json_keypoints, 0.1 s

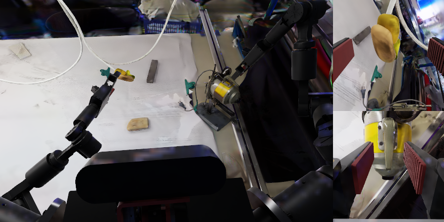R 600 -384 386, 28 20 -94, 59 -81 0, 37. L 601 173 390, 93 -24 -27, 13 -46 88, 85. Camera -126 -12 1054, 63 -4 -78, -7 -100 -1
{"right": {"points": [566.6, -408.2, 498.3, 583.1, -360.8, 385.6, 616.8, -406.5, 385.6]}, "left": {"points": [489.4, 201.8, 422.0, 608.4, 148.9, 436.0, 594.3, 196.9, 343.7]}}

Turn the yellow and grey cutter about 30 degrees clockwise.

{"right": {"points": [574.4, -402.7, 468.0, 589.9, -354.8, 355.2, 624.2, -402.1, 354.9]}, "left": {"points": [489.5, 201.8, 422.0, 608.5, 148.8, 436.3, 594.4, 197.1, 343.6]}}
